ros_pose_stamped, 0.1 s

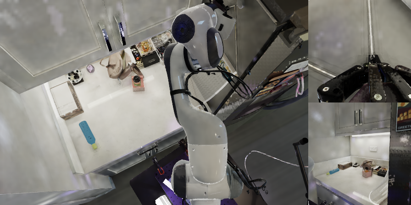R 449 -367 686, 24 -81 -53, 83 -11 54, 3. Camera 92 186 1379, 28 -19 -94, -56 -83 0
pose: {position: {x: 0.4489, y: -0.3669, z: 0.6859}, orientation: {x: 0.732, y: 0.481, z: -0.140, w: 0.462}}
gripper: {position: 0.0030}

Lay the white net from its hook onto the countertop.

pose: {position: {x: 0.4456, y: -0.3640, z: 0.7049}, orientation: {x: 0.730, y: 0.502, z: -0.167, w: 0.434}}
gripper: {position: 0.0000}
